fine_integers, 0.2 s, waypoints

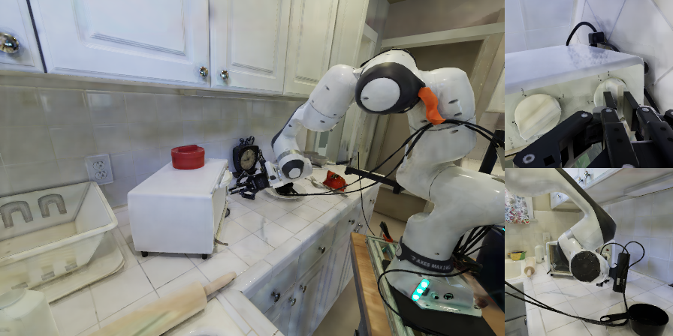R 660 -107 69, 88 30 -37, -38 -3 -92, 15. Camera 333 632 447, 29 -90 -32, -94 -32 5
65978,-10675,6925,-15867,12591,-7454,1451

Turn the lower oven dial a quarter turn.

66043,-11097,6849,-16176,12436,-7685,3436
